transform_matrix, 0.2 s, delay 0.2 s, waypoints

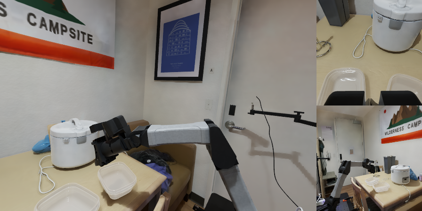R 543 225 195, 86 13 -49, 15 -99 0, 1. Camera 82 480 520, 57 -81 -14, -81 -58 7
matrix: 0.485 0.149 0.861 0.543 0.073 -0.989 0.130 0.225 0.871 -0.001 -0.491 0.195; gripper: 0.001

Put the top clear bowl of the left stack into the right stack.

matrix: 0.483 0.164 0.860 0.545 0.076 -0.986 0.146 0.234 0.872 -0.005 -0.489 0.168; gripper: 0.017
